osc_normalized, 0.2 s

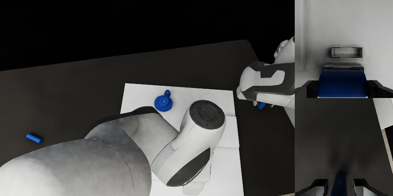R 509 -451 30, 0 0 -100, -27 -96 0, 31. L 355 -147 55, 0 0 -100, -96 27 -1, 57. Camera 143 7 765, 53 -9 -85, -18 -98 0

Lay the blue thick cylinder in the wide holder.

[0.008, -0.001, 0.008, 0.000, 0.000, 0.000, 0.14, 0.008, 0.000, -0.023, 0.000, 0.000, 0.000, 0.58]
